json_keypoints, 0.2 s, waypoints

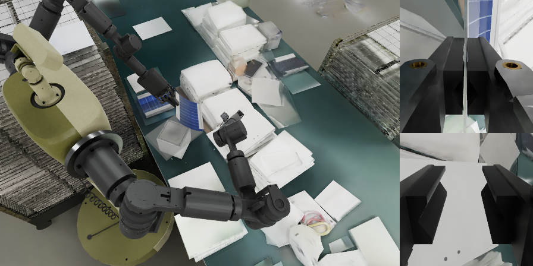R 577 -238 257, 70 32 -64, 71 -20 67, 25. L 428 14 262, 34 -48 -81, 71 -44 55, 2. Camera -12 -624 1235, 36 38 -85, 73 -69 0
{"right": {"points": [493.4, -276.4, 333.7, 560.8, -233.5, 241.5, 592.8, -242.4, 271.6]}, "left": {"points": [388.1, 71.3, 359.8, 436.1, 9.2, 268.5, 420.6, 18.9, 256.3]}}

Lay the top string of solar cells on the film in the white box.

{"right": {"points": [493.3, -276.3, 333.7, 559.9, -233.2, 240.6, 593.6, -242.5, 272.3]}, "left": {"points": [393.6, 75.6, 339.5, 427.4, -1.5, 253.3, 417.3, 11.3, 240.5]}}
